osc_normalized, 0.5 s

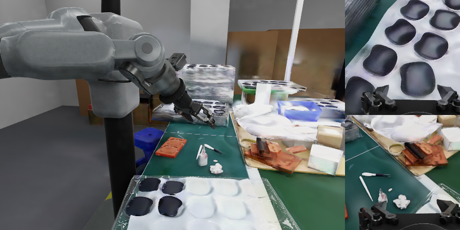R 375 -201 246, 42 57 -71, 80 -60 0, 89. L 151 607 141, 50 19 -85, 36 -93 0, 89. Camera 388 -819 473, -17 94 -31, 98 18 0

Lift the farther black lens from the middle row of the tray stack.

[0.000, 0.000, 0.000, 0.000, 0.000, 0.000, -1.00, 0.168, 0.018, -0.219, 0.000, -0.003, 0.090, -1.00]
